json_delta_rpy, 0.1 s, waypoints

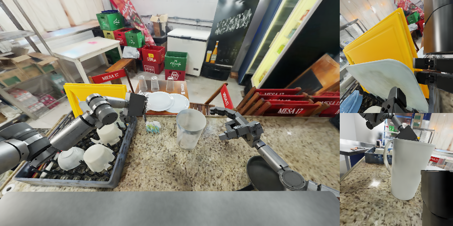R 365 -251 238, -16 94 -31, -72 10 69, 162, tips -101 4 163, -215 -173 118, -194 -199 119, -51 -80 42, -35 -101 41. L 557 283 194, 40 86 -32, 90 -44 -5, 43, tips -108 54 143, -117 98 143, -95 117 144, -47 84 40, -28 103 41. Base. Camera 35 1 725, 68 -1 -73, 0 -100 1

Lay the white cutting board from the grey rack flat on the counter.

{"right": {"position": {"x": 0.3, "y": 0.2, "z": 1.2}, "rotation": {"roll": -0.1, "pitch": 0.1, "yaw": 0.2}, "thumb": {"thumb_x": 0.2, "thumb_y": -0.8, "thumb_z": -0.1}, "index": {"index_x": -0.1, "index_y": 0.0, "index_z": -0.4}, "middle": {"middle_x": 0.3, "middle_y": 0.2, "middle_z": 0.3}, "ring": {"ring_x": -0.6, "ring_y": -0.3, "ring_z": -1.3}, "little": {"little_x": -0.3, "little_y": -0.2, "little_z": -0.9}}, "left": {"position": {"x": -1.8, "y": 1.3, "z": 1.7}, "rotation": {"roll": 0.3, "pitch": -0.3, "yaw": -0.3}, "grip": 0.25, "thumb": {"thumb_x": -0.2, "thumb_y": 0.0, "thumb_z": 0.0}, "index": {"index_x": 0.5, "index_y": -0.6, "index_z": -0.2}, "middle": {"middle_x": 0.0, "middle_y": 0.1, "middle_z": 0.3}, "ring": {"ring_x": -0.5, "ring_y": 0.4, "ring_z": -1.1}, "little": {"little_x": -0.3, "little_y": 0.2, "little_z": -1.0}}}
